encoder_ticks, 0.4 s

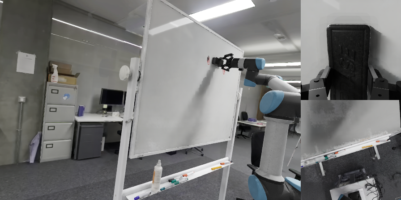R joints -226 -88 64 -164 -44 95, 594 -160 884, 100 2 9, 9 -1 -100, 43. Camera -117 1057 576, 78 -62 -5, -61 -78 14
-520,1049,2781,180,1553,3131,43

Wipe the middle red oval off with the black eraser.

-549,1019,2817,170,1581,3140,3
